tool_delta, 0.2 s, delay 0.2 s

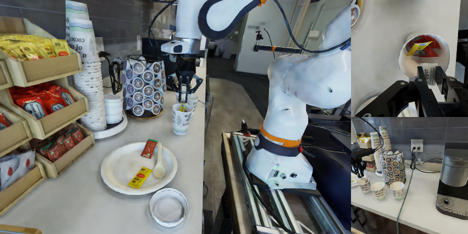R 52 239 617, 4 100 -1, 97 -4 -23, 22. Camera 393, 4 46 89, 100 -9 0

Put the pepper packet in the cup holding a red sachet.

R502501525505499497478
